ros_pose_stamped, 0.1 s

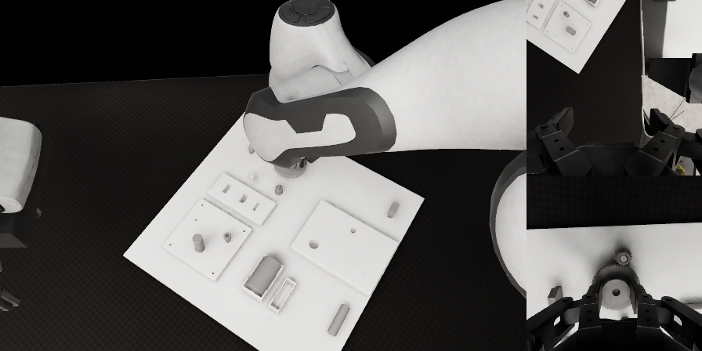R 619 -56 44, 0 0 -100, -59 -81 0, 31. L 327 246 321, 0 -1 -100, -100 0 0, 85. Camera 156 5 771, 50 -1 -87, -2 -100 0
right_pose: {position: {x: 0.6188, y: -0.0564, z: 0.0444}, orientation: {x: 0.950, y: -0.312, z: 0.001, w: 0.001}}
right_gripper: {position: 0.0309}
left_pose: {position: {x: 0.3270, y: 0.2457, z: 0.3215}, orientation: {x: 0.708, y: -0.706, z: 0.004, w: 0.007}}
left_gripper: {position: 0.0850}

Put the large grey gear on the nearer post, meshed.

right_pose: {position: {x: 0.6197, y: -0.0562, z: 0.0319}, orientation: {x: 0.950, y: -0.311, z: 0.001, w: -0.003}}
right_gripper: {position: 0.0001}
